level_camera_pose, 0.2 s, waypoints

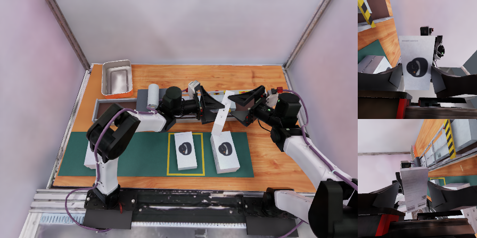R 198 642 437, -61 28 75, 26 96 -14, 85. L 145 653 415, 99 2 13, 1 -100 2, 79. Camera 855, -2 86 51, 100 2 0
R549661359439528575526596486085 L536663354599502513501400502079

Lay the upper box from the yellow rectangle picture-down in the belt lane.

R550662360440526576525596487086 L536663354599502513501400502067
